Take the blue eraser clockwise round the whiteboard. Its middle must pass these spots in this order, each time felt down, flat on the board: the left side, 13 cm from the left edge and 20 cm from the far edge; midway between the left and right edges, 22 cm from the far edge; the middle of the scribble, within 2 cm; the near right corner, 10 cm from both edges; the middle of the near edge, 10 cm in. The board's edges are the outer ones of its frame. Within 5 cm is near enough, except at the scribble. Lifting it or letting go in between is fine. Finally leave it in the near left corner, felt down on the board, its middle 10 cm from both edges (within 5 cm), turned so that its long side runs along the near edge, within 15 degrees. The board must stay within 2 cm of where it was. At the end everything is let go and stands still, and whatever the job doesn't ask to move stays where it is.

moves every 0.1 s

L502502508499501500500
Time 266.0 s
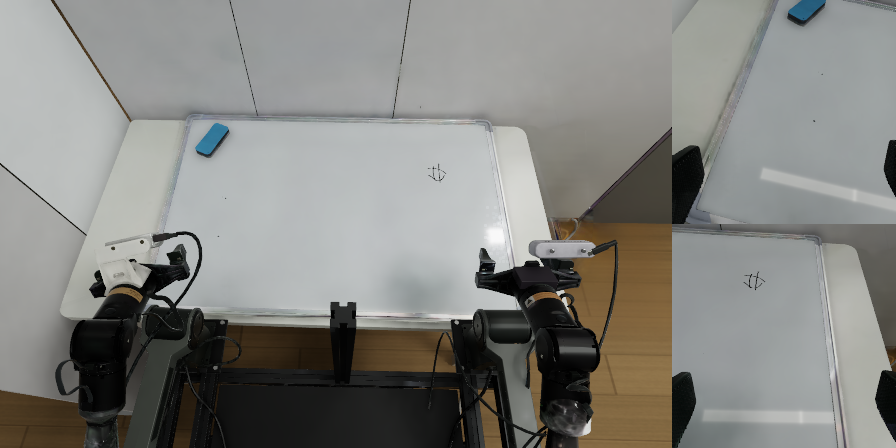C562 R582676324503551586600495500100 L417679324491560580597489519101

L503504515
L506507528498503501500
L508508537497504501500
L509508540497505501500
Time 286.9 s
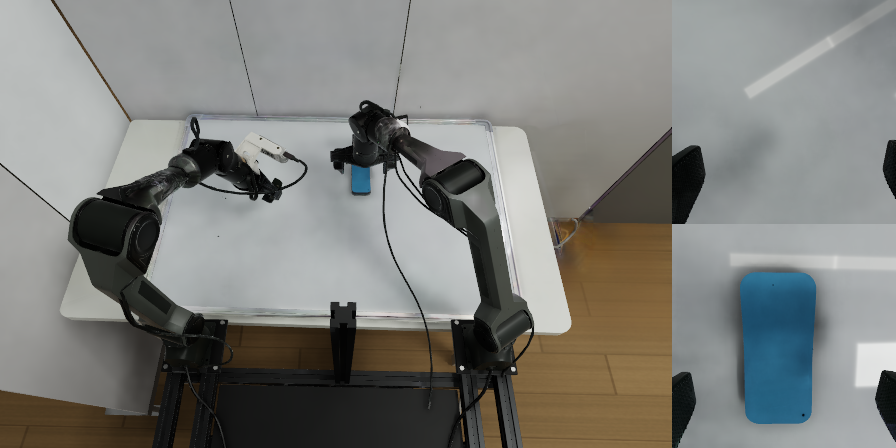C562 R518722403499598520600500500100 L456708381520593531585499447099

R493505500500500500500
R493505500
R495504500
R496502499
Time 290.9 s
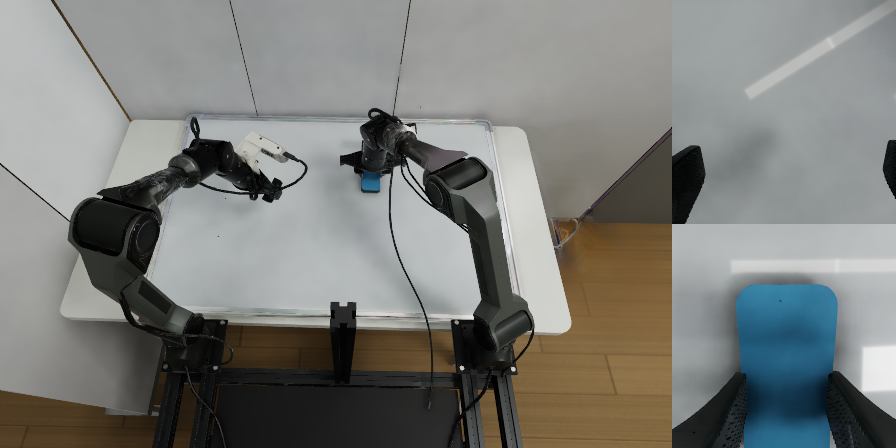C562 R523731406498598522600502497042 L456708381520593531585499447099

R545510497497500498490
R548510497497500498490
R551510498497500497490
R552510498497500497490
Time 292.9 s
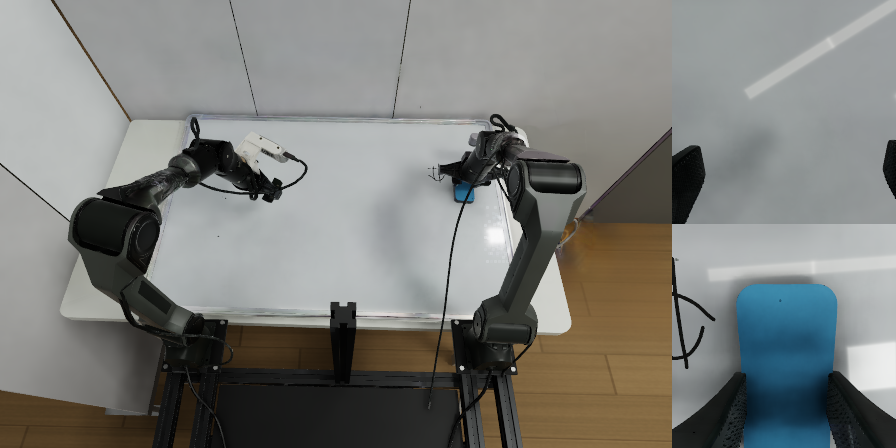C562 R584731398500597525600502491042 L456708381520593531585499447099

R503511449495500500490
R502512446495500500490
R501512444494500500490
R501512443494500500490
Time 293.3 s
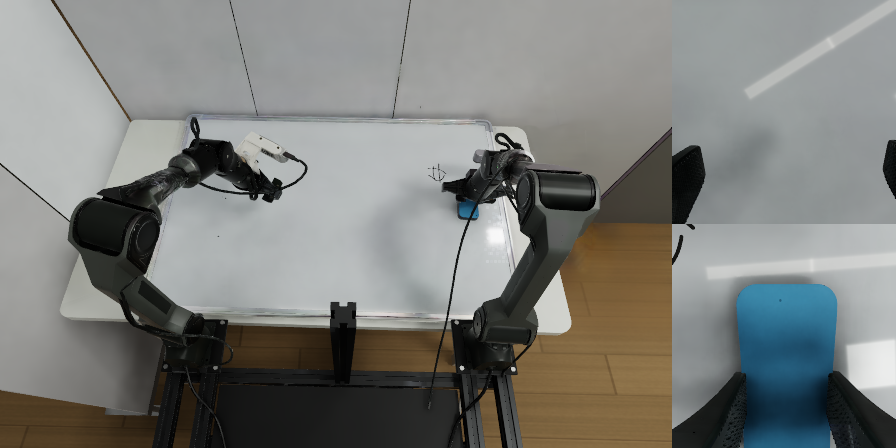C562 R585731384501597526600502491042 L456708381520593531585499447099

R500512443494500500490
R500511442494500500490
R500511441494500500490
R500511441494500500490
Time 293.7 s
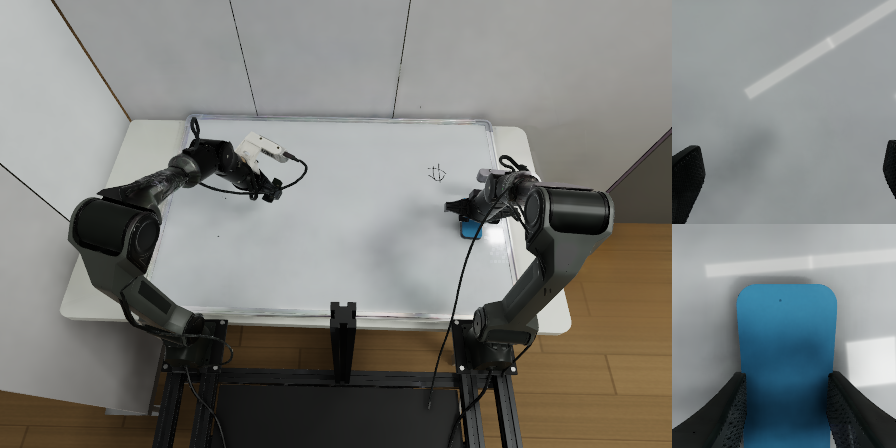C562 R585731370501596527600502490042 L456708381520593531585499447099

R500511441494500501490
R500511441494500501490
R500511442493500501490
R499510441493501500490
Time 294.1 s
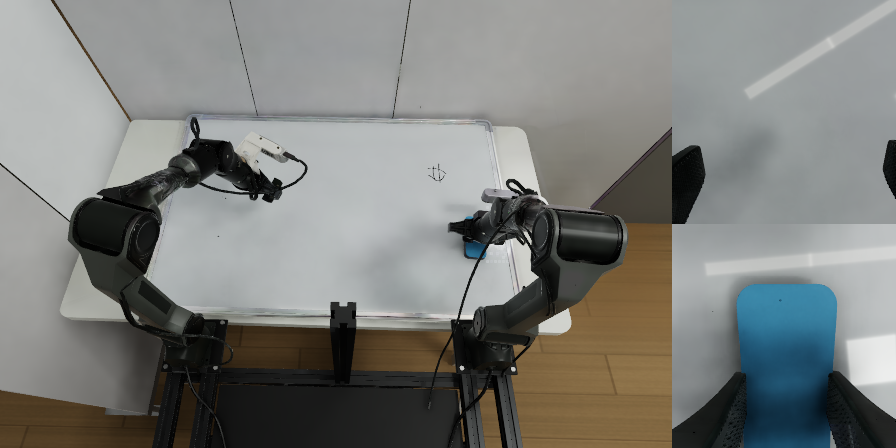C562 R586731359501596528599502490042 L456708381520593531585499447099

R499510439493501500490
R499510440493501501490
R493510441493500501490
R487509441493500501490
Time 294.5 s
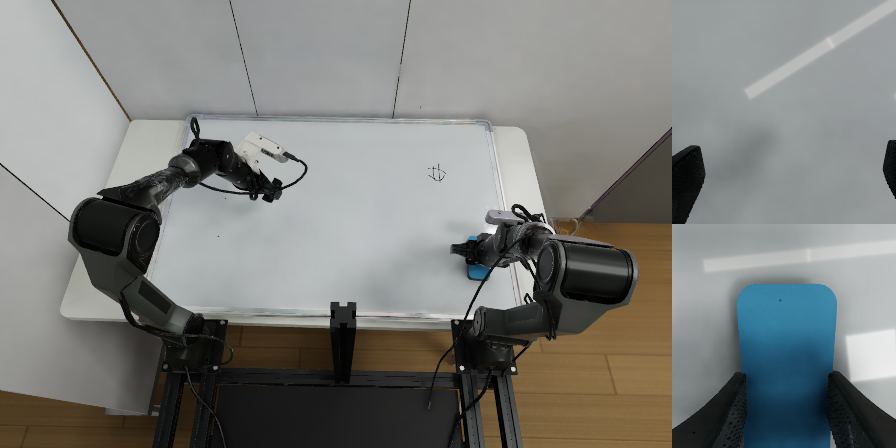C562 R585731343502596528599502488042 L456708381520593531585499447099

R476509448493500501490
R468509456493501501490
R462509466492502500490
R462508473492504499490
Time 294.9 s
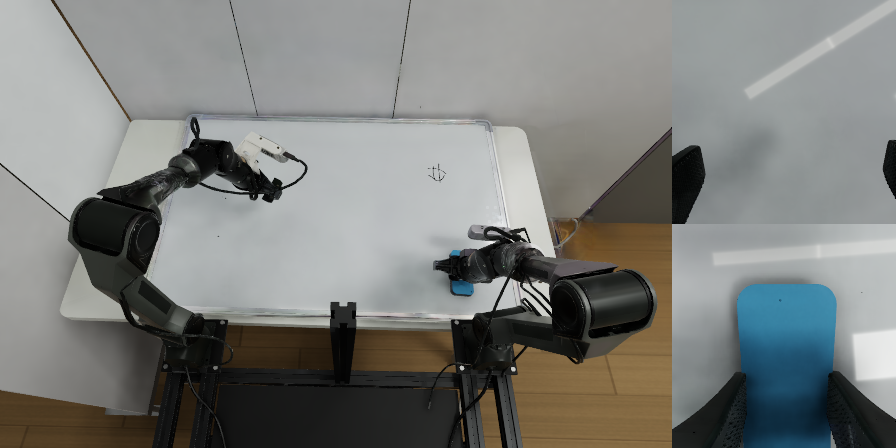C562 R572731335499596527600504492042 L456708381520593531585499447099

R467507479493505498490
R468505485495506498490
R465504491496505498490
R463503494497503498490
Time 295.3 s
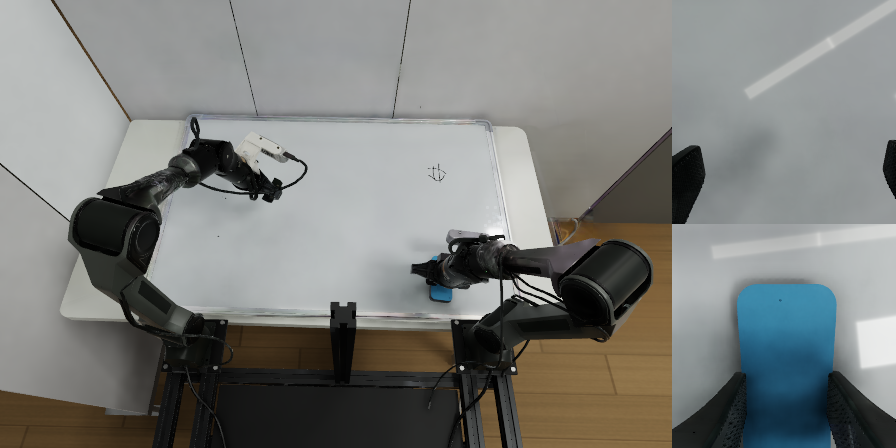C562 R561731332501597524599502486042 L456708381520593531585499447099

R460502495498502498490
R457502496
R457501497
R455501498
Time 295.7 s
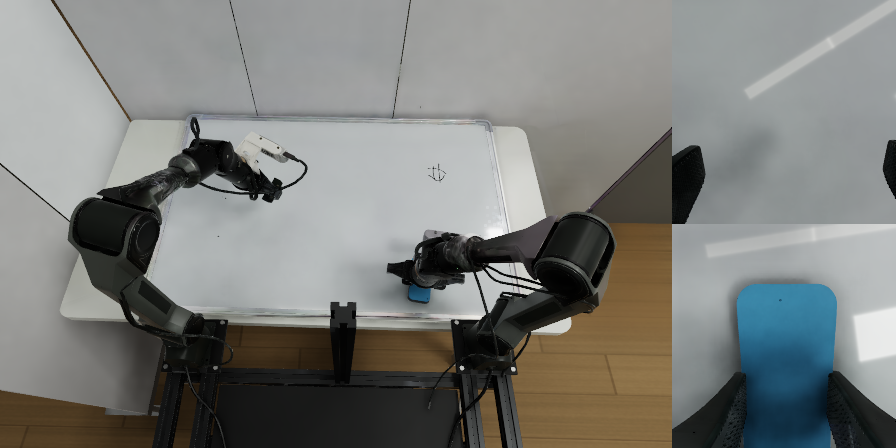C562 R550731332505597522599499483042 L456708381520593531585499447099

R453501498
R456501498499500500490
R457501497
R457502498
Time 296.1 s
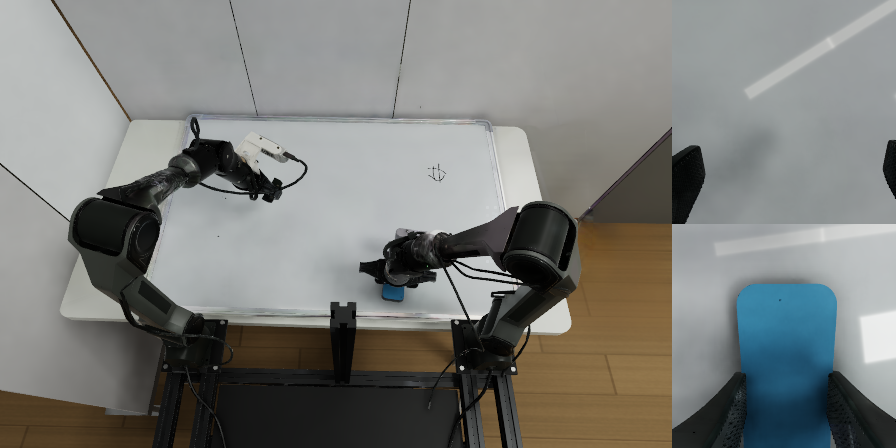C562 R533731333503597523599500485042 L456708381520593531585499447099

R458502498499502499490
R458503498
R457503498
R459503498
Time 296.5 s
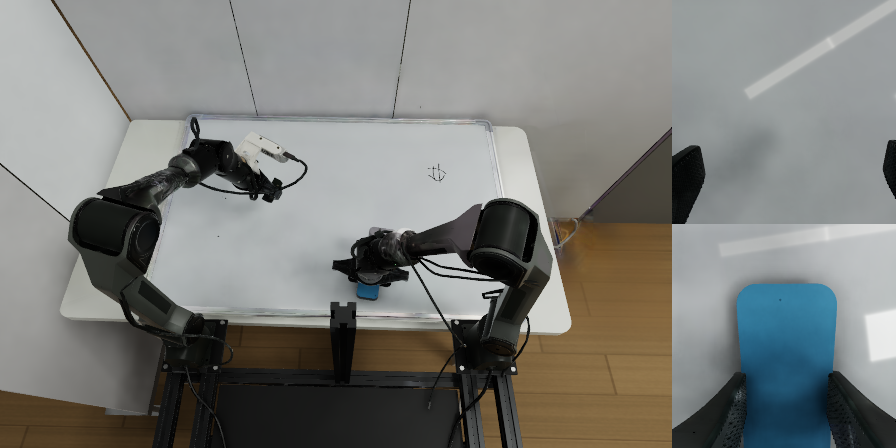C562 R518731334503597523599500483042 L456708381520593531585499447099

R460503497
R463503497499501499490
R468503497
R474504497
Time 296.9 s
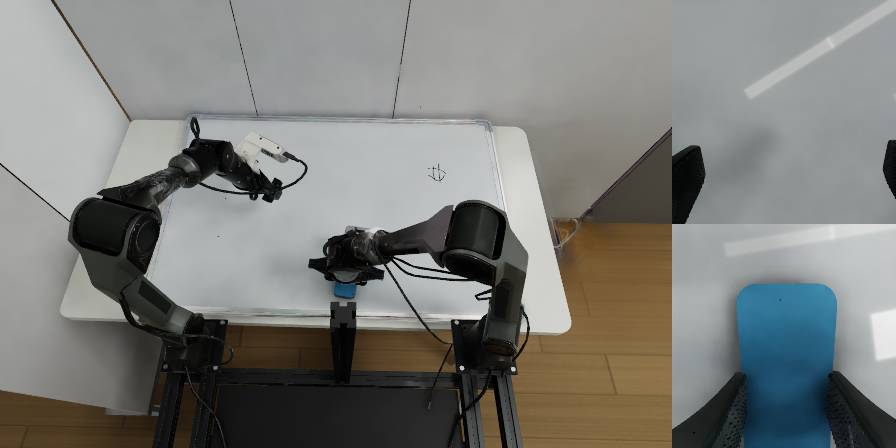C562 R506731334503597523598501483042 L456708381520593531585499447099

R484504496
R488504496
R490503496
R489503497
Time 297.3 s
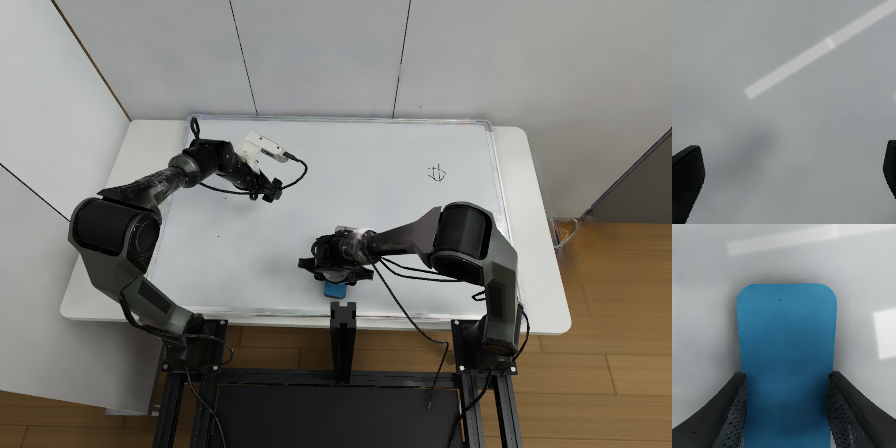C562 R501731334503597523598501482042 L456708381520593531585499447099

R490503497
R491503497
R492503496
R492503496
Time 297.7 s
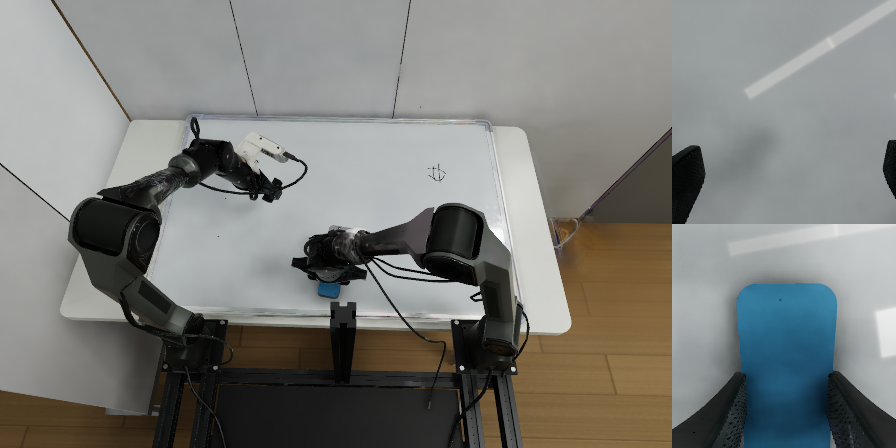C562 R498731335503597522598501481042 L456708381520593531585499447099

R494503497
R497503497
R499504496
R500504496
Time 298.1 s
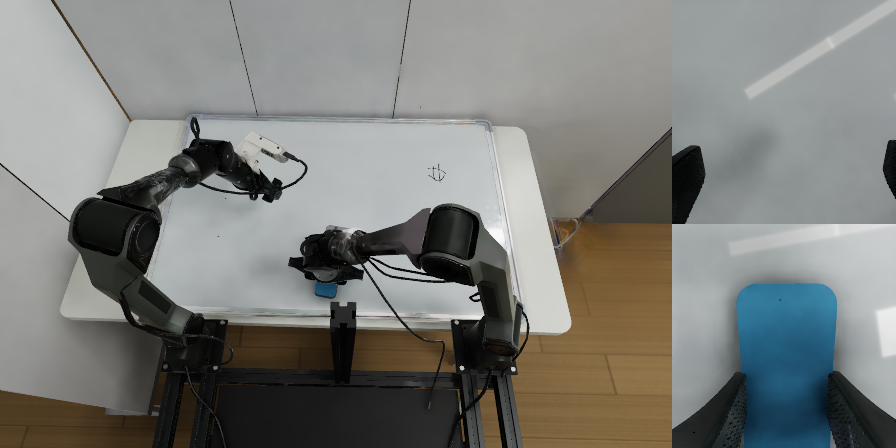C562 R496731335503597522598501481042 L456708381520593531585499447099

R500504496
R500500500500500500490
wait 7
R504488498500500500540
R508475496500500500540
R518468496500497499540
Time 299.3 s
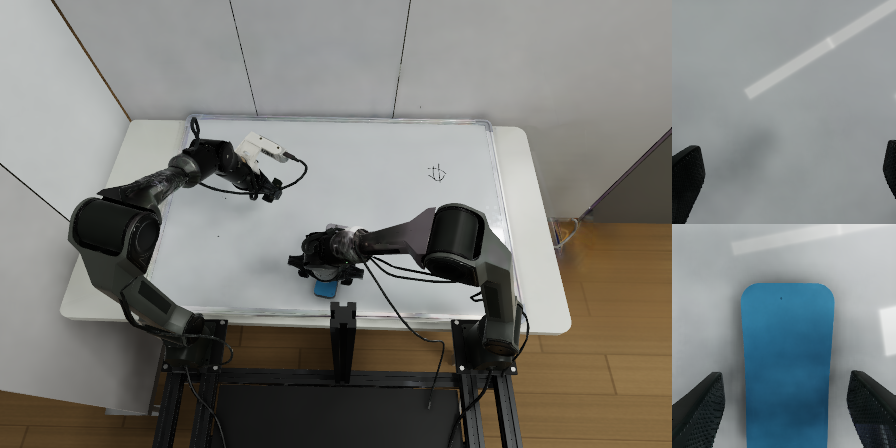C562 R496727334501597522598503481075 L456708381520593531585499447099

R530466497500495498532
R531474498499495497517
R536480500499493497507 L506500493499499500500
R540482503499492497500 L512501485498498500500
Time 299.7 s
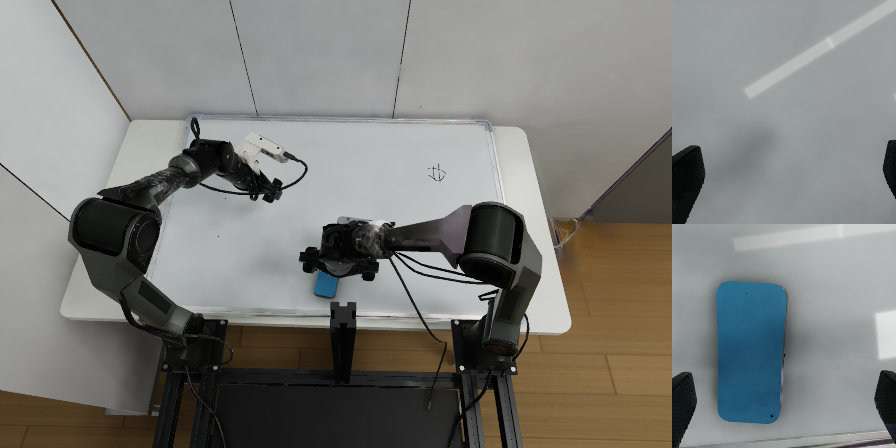C562 R504719333500598522599503487099 L457708380520593530585498448099

R537485503499493497500 L513501484
R539487504499492497500 L518501479498497502500
R542488505499490498500 L522501474498496502500
R540490505499491498500 L521500475498496502500
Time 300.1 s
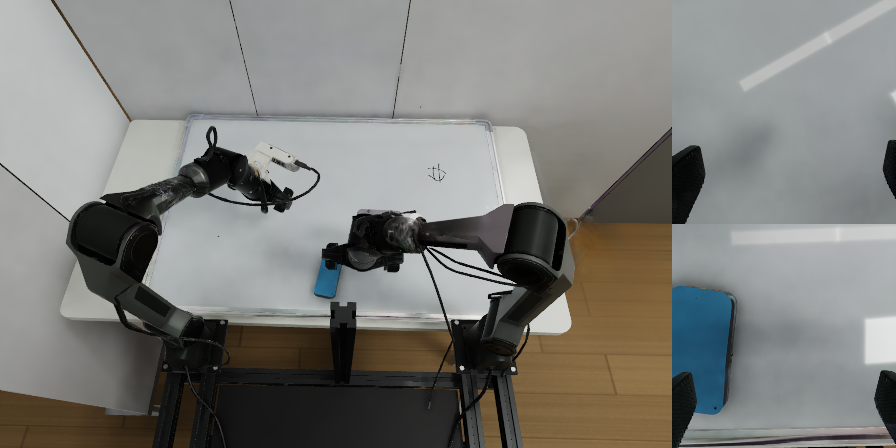C562 R514714334499598521600502495099 L462709375519594529587498451099

R540490505499490498500 L520501474497496502500
R541491505500489498500 L520502473497495502500
R539492505500489499500 L519502474497495503500
R541493505499489499500 L520503472496494503500
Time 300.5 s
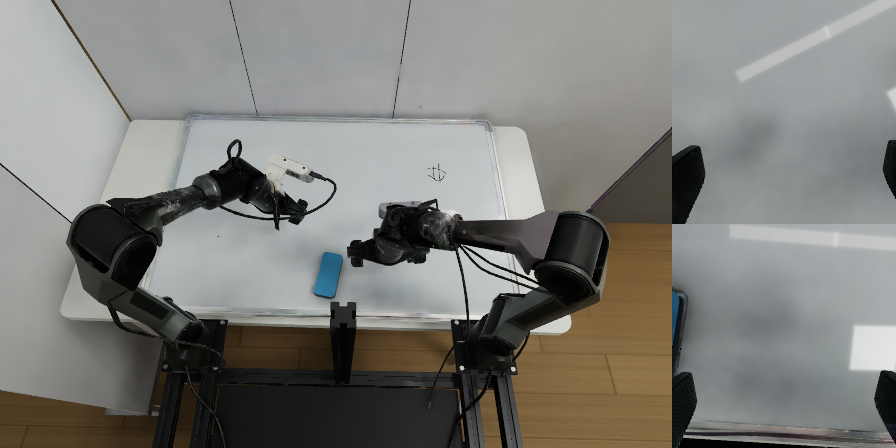C562 R528711336498598519600501507099 L471710365516595527590498456099

R543494506499489499500 L521503470495494503500
R536495504499491498500 L517503474496495503500
R534496503499492498500 L518504472496494503500
R534497503499492498500 L521505470496493504500
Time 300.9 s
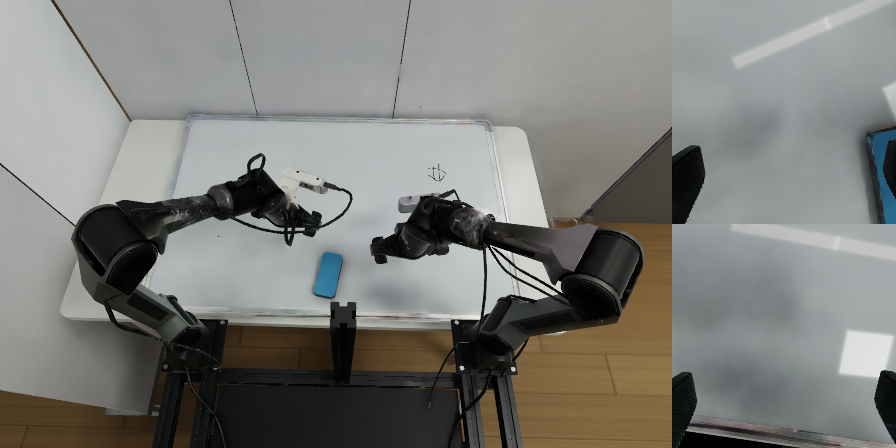C562 R539709338496598518599501516099 L478710356513596524593497462099

R530498502499493499500 L518506474496494504500
R529498502499494498500 L519507474496494504500
R529498502499495498500 L522507473496494504500
R527499501499495498500 L522507474496494503500
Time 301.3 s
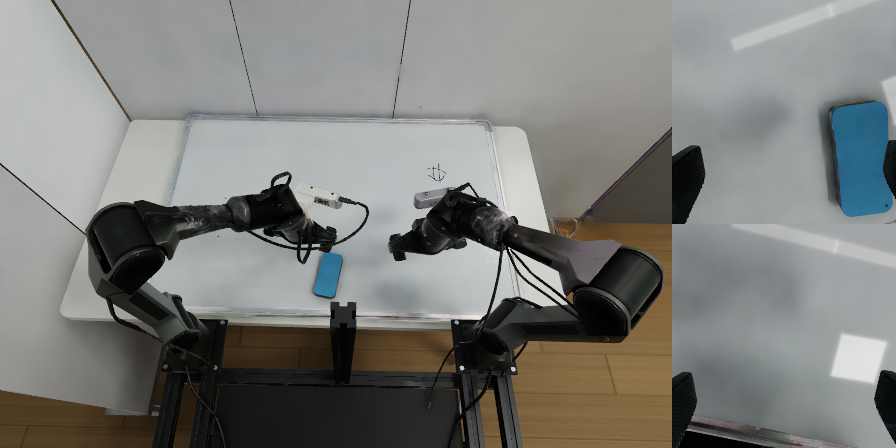C562 R547708340495598518598501521099 L484712348509598520595498468099

R519500498499496499500 L523510473496493503500
R511500497 L522511474496494503500
R506500497 L521512475497494504500
R505501497 L517510479498496504500
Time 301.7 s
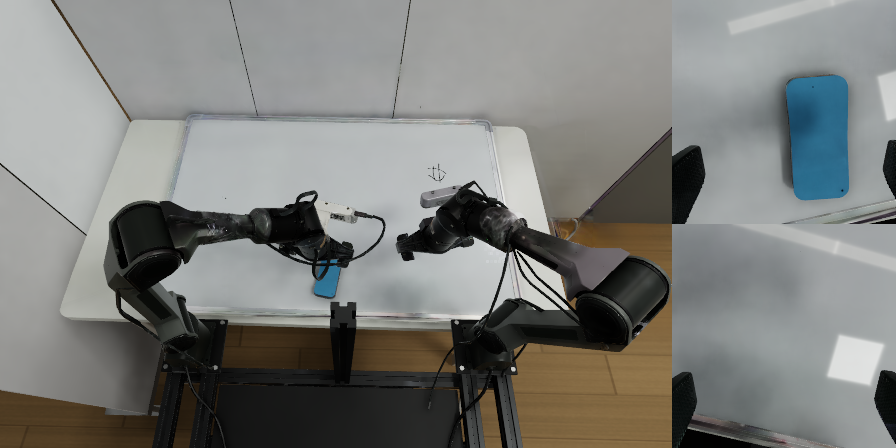C562 R550708340494598517597502524099 L492715339507598516597497474099

R505501497 L513511484498496503500
R504501497 L509512489499497503500
R503500497 L506512492499498502500
R502500498 L506510494
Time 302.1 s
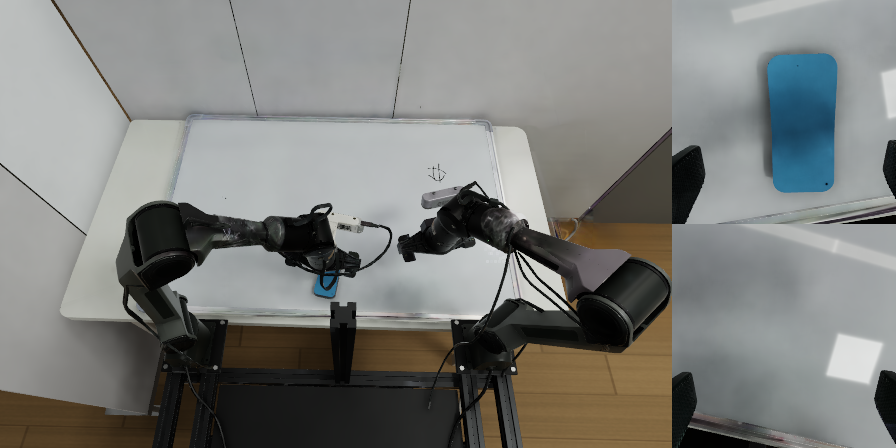C562 R551708339495598517597501524099 L495720334503599514598500479099

R502500499 L506508495
L506508495500500501500
L506508495
L506509496500499501500
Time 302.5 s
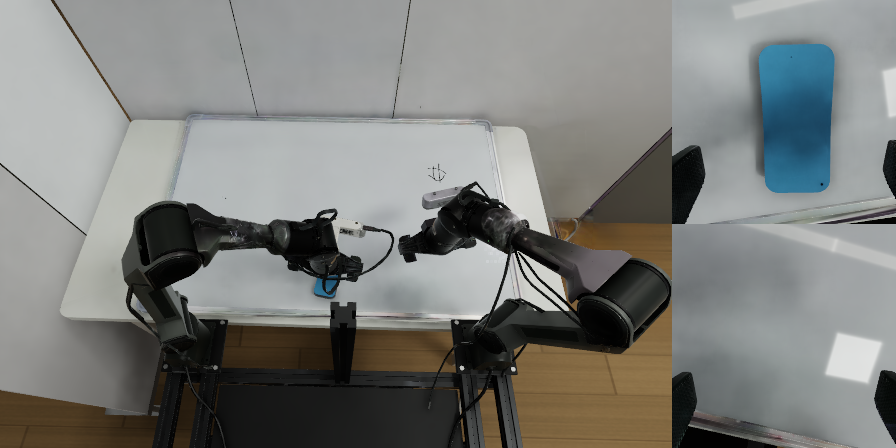C562 R551708339495598517597501524099 L496722332502599513598500480099

L506507497
L505504498
L504502499
L504501500
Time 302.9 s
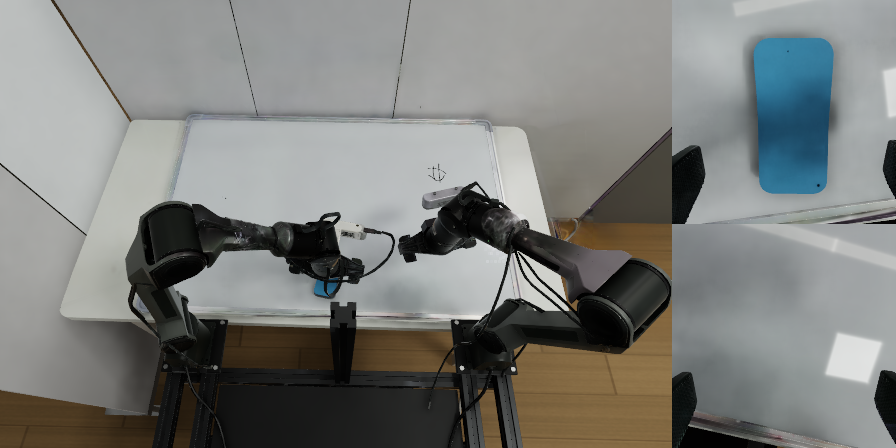C562 R552708339495598517597501524099 L496723332502599512598500481099

L503501501
L503501500
L503501500
L503500501
L502500501
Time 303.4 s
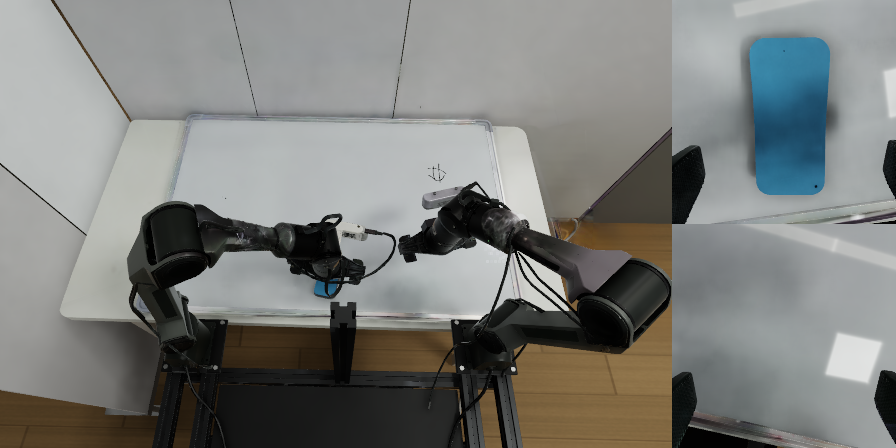C562 R552708339495598517597501524099 L497723332502599513598501481099

hold
hold
hold
hold
L500506503
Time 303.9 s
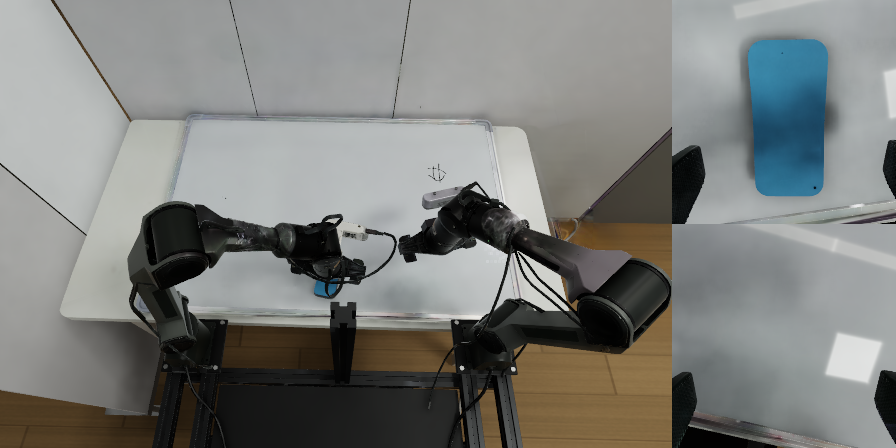C562 R552708339495598517597501524099 L497723332502599513598501480099

L499511504
L498514506500501500500
L497511505
L494511504
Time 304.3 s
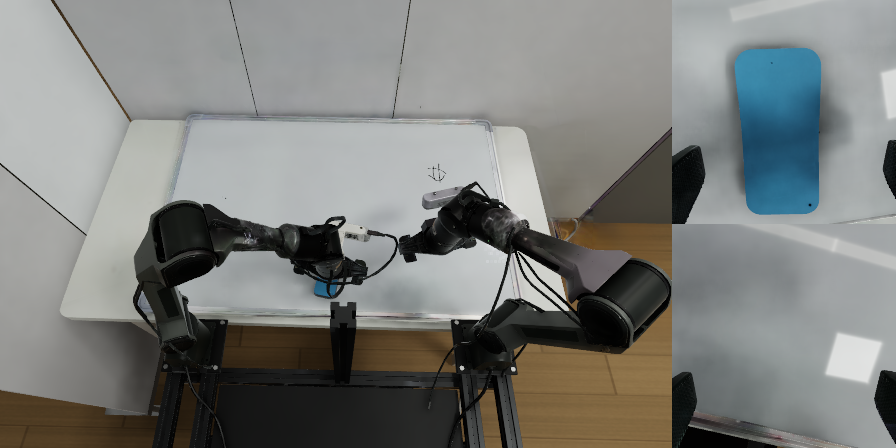C562 R552708339495598517597501524099 L499726333503599514598500479099

L494511503
L494511503
L494511503
L493511503
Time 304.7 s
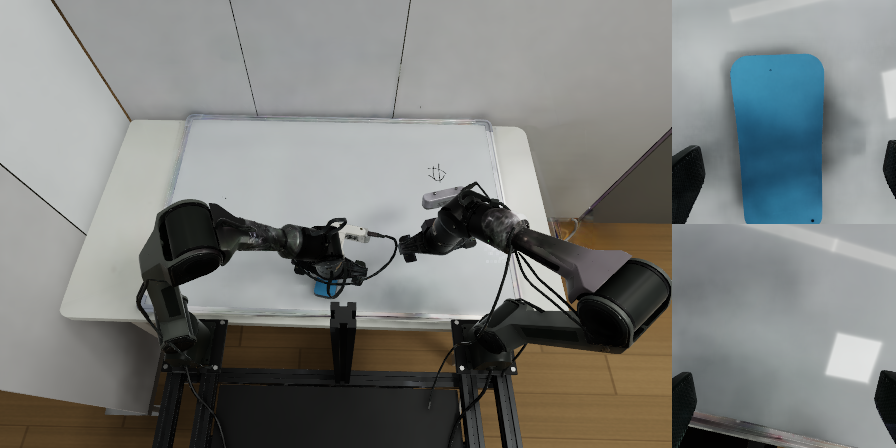C562 R552708339495598517597501524099 L499729333503599514598500478099

L493509502
L493506501
L494504501
L494503501
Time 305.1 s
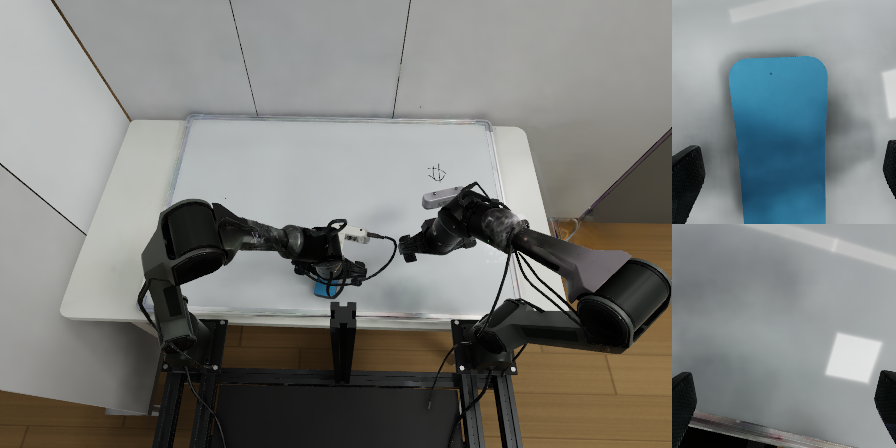C562 R552708339495598517597501524099 L499731334503599514598500478099

L494503501500500501486
L495502501500500501486
L497502500500500501460
L499501500500500500460
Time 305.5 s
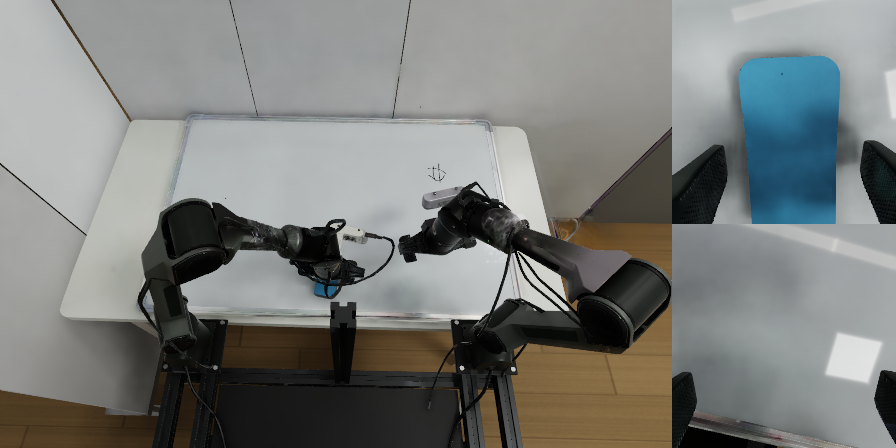C562 R552708339495598517597501524099 L497731334503599514598501478064

L499500500500500500460
L499500500500500500460
L500500500500500500460
L500500500500500500460
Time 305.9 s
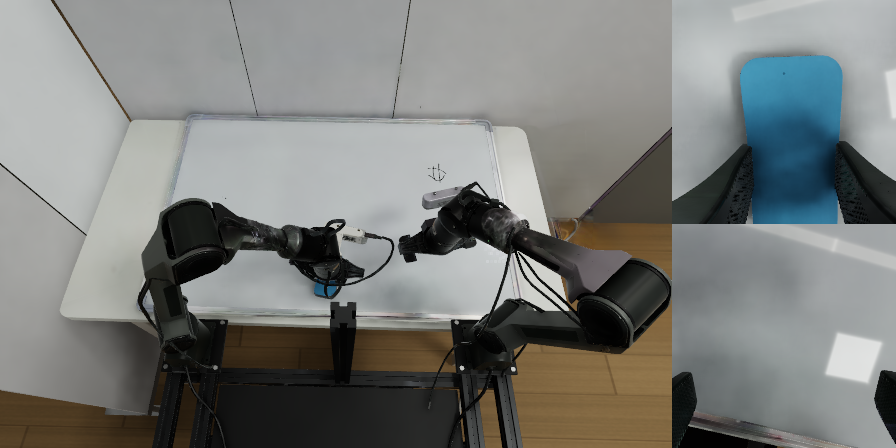C562 R552708339495598517597501524099 L497731334502599514598501478042

L500500500500500500460
L491501500500495500490
L481502500500489500490
L468501500500482500490
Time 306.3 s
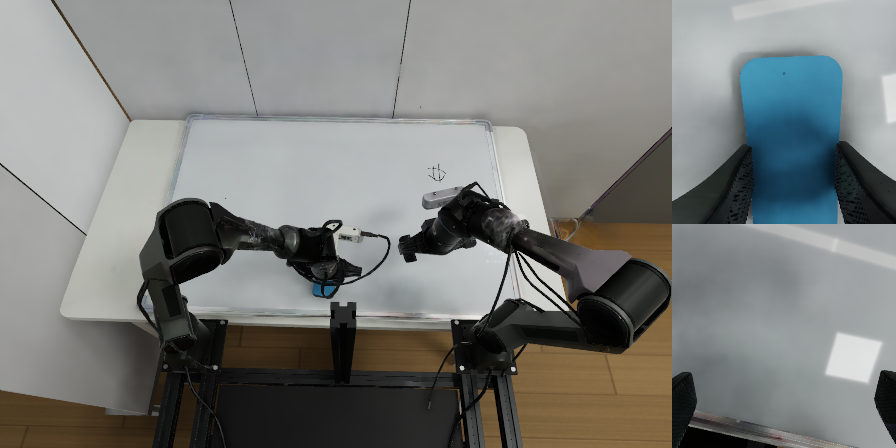C562 R552708339495598517597501524099 L495732334503599514599499485042

L459500499499478501490
L454501499499475502490
L451501498499474502490
L451501498500474502490
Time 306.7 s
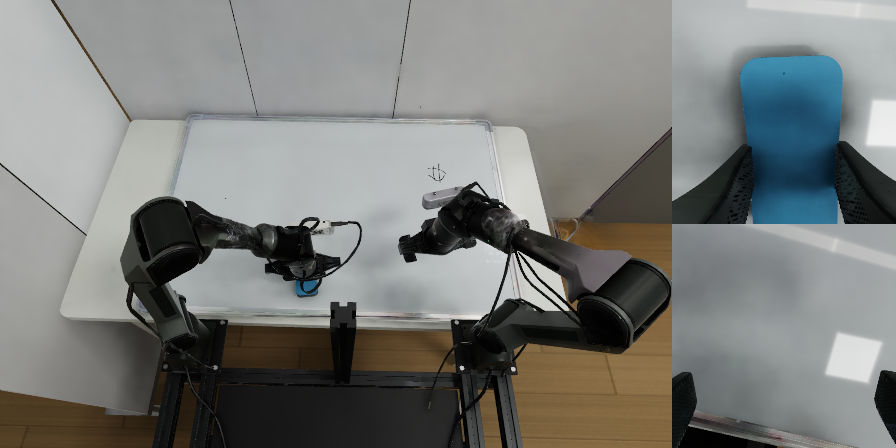C562 R552708339495598517597501524099 L482731335500599514599499512042

L451501498499474502490
L452502498499474502490
L452501498499475501490
L452501497500475501490
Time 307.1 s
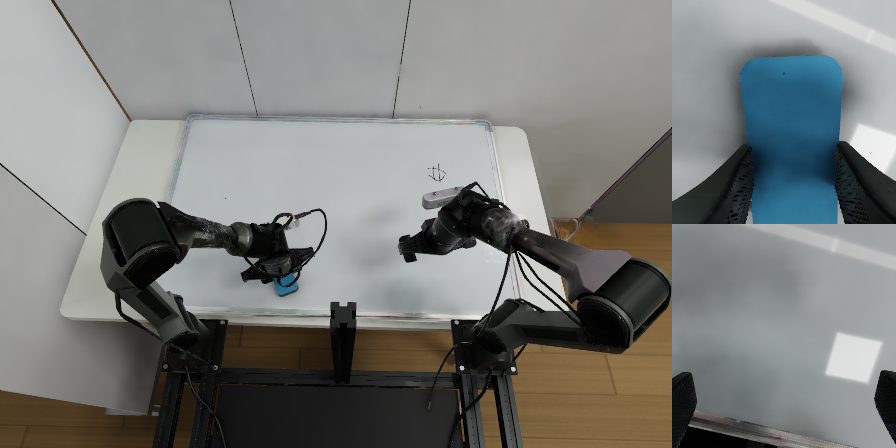C562 R552708339495598517597501524099 L468731336496599514592498540042

L451501497499475502490
L452502497499474502490
L452501497499474502490
L452501496499475502490
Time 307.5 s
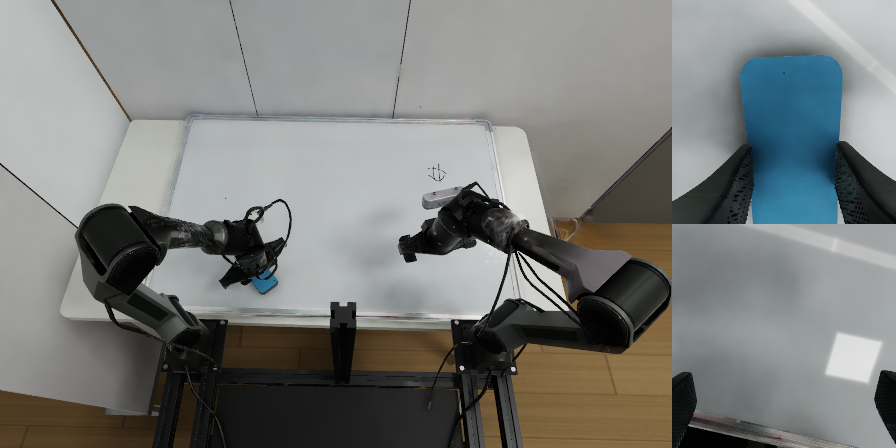C562 R552708339495598517597501524099 L455731337493599512579498562042

L452501495499475502490
L452501495499475501490
L453501495499475501490
L453501495499475501490
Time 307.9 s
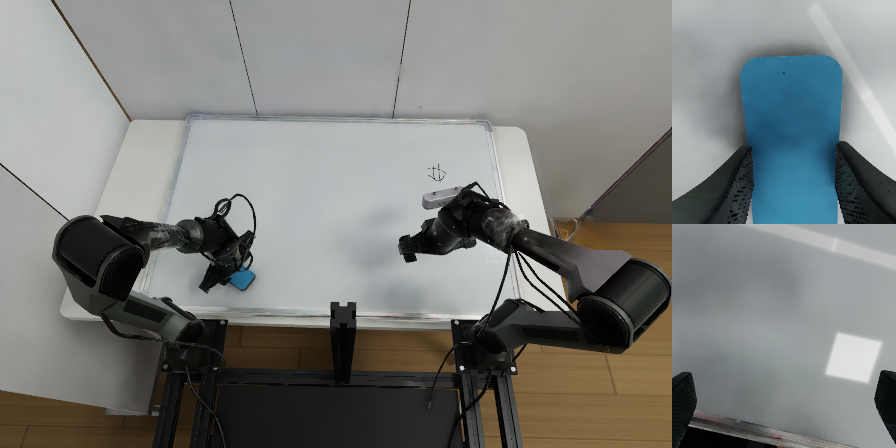C562 R552708339495598517597501524099 L440731337489599510557498582042

L454501494498476501490
L454501494498476501490
L455501494498477501490
L457501493498476500490
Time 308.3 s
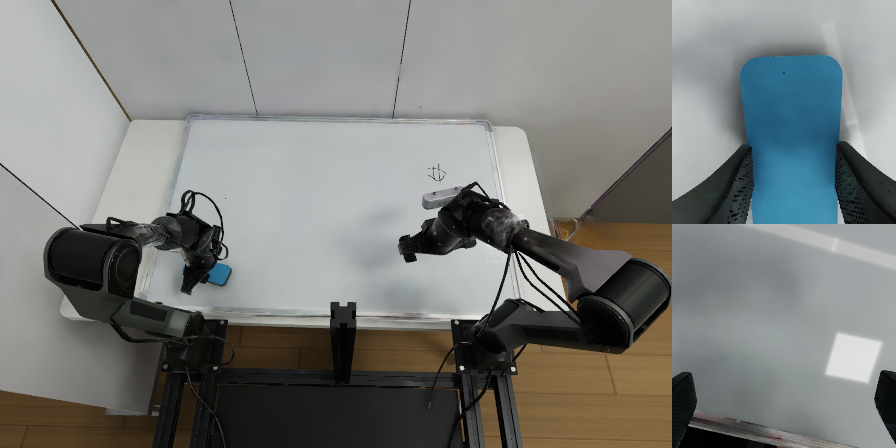C562 R552708339495598517597501524099 L423732338486599505528499596042

L458501493498477500490
L466501494498481500490
L474500497499485500490
L486500499499492500490
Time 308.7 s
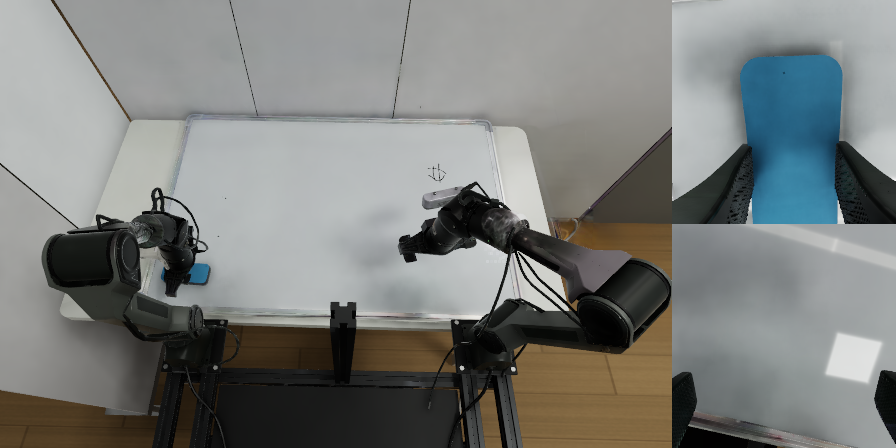C562 R552708339495598517597501524099 L411732337485599502507499600042

L495500500499496499490
hold
L500500502
L502489502500500500540
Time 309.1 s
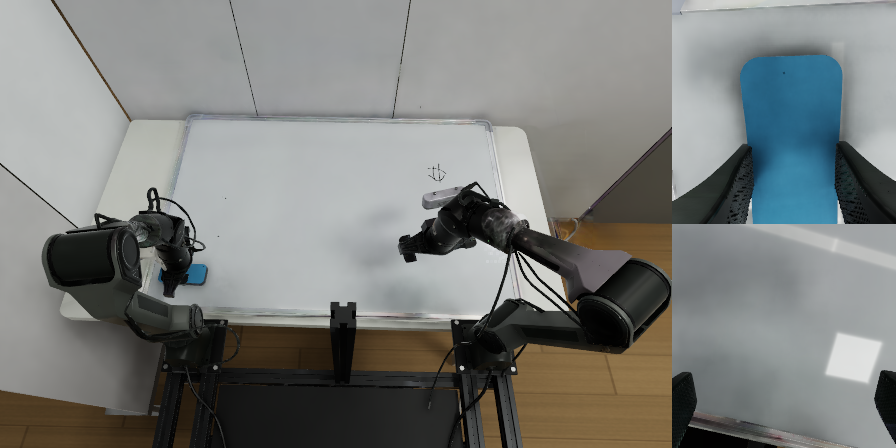C562 R552708339495598517597501524099 L410732336485599501505500600045

L504478502500500500540
L506463501500499500540
L509454500499500499533
L510452499499500499518
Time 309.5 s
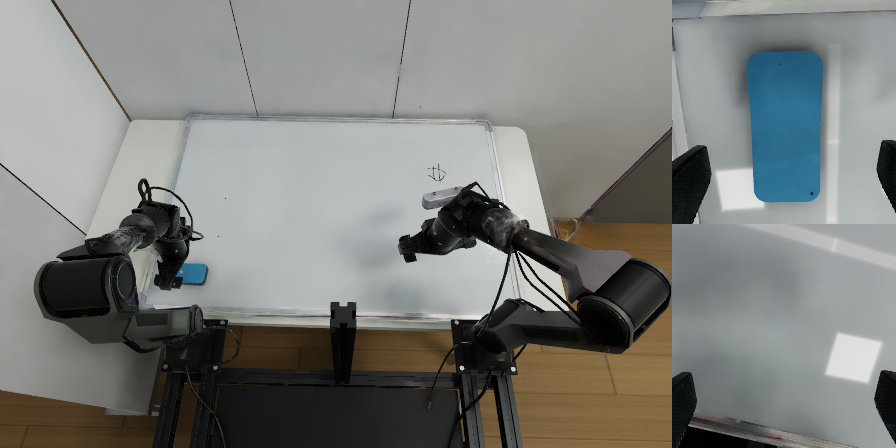C562 R552708339495598517597501524099 L412721337485599502504499600096

L510453497499501499508
L508468497
L505483497
L504493498
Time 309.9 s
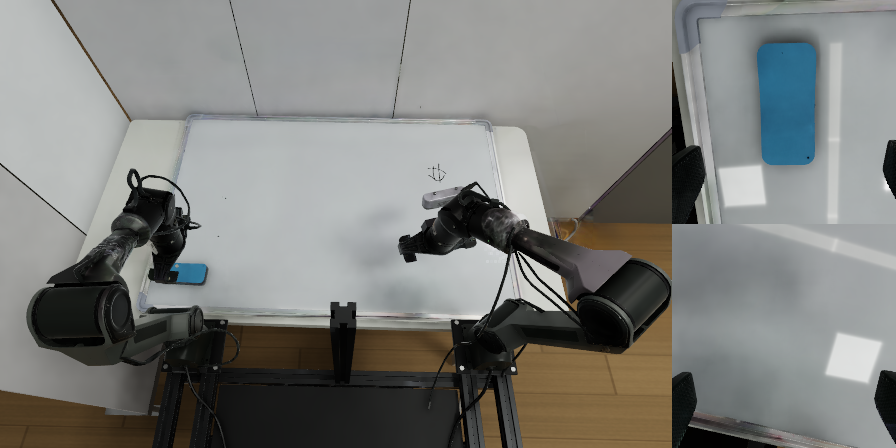C562 R552708339495598517597501524099 L413712337485599501504500600099

L503496499
L503496500
L503496500
L503497500
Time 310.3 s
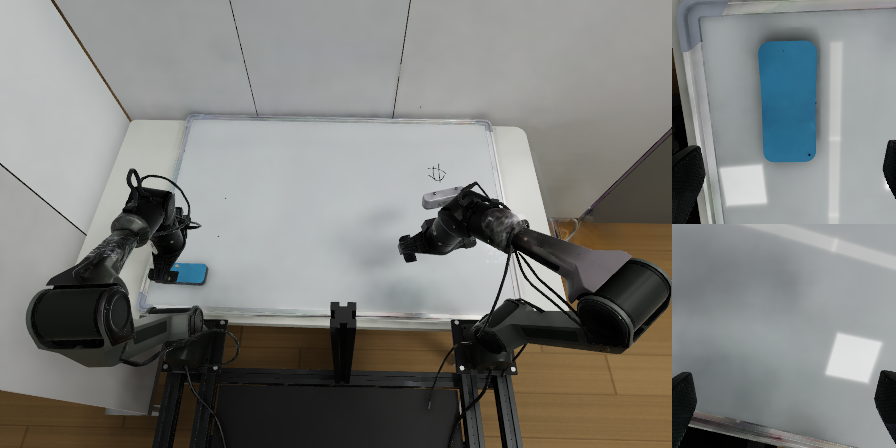C562 R552708339495598517597501524099 L413711337485599501505500600099

L502498500
hold
hold
hold
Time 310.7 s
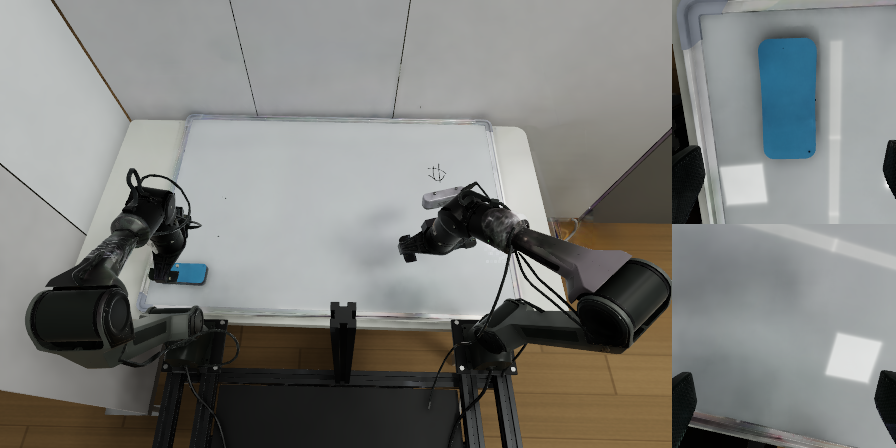C562 R552708339495598517597501524099 L414711337485599501505500600099

hold
hold
hold
hold
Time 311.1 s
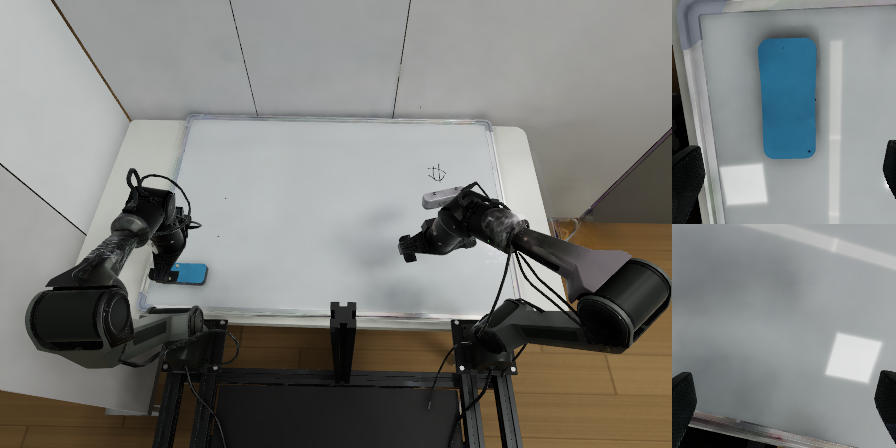C562 R552708339495598517597501524099 L414711337485599501505500600099

hold
hold
hold
hold
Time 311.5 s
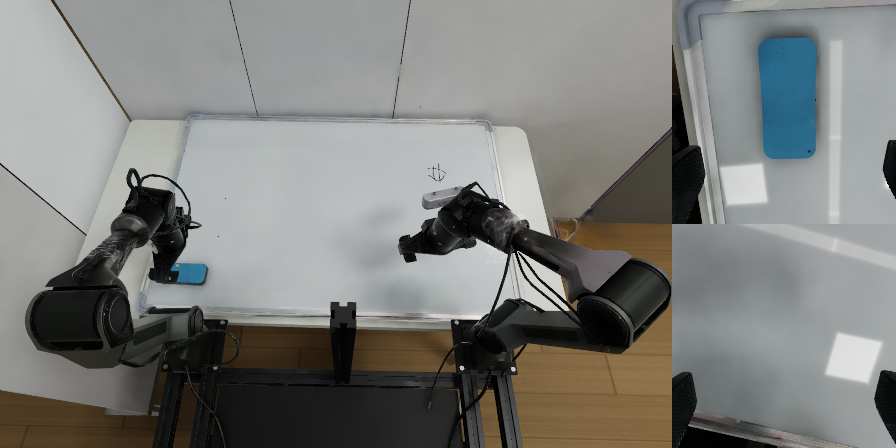C562 R552708339495598517597501524099 L414711337485599501505500600099

hold
hold
hold
hold
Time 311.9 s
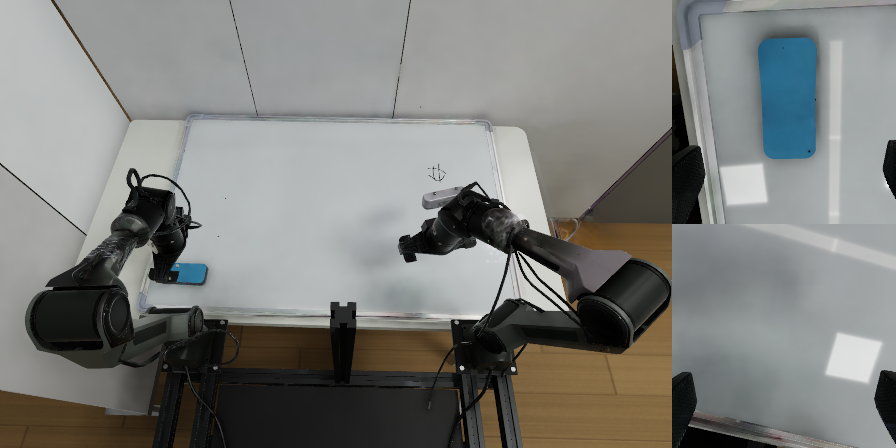C562 R552708339495598517597501524099 L414711337485599501505500600099

done
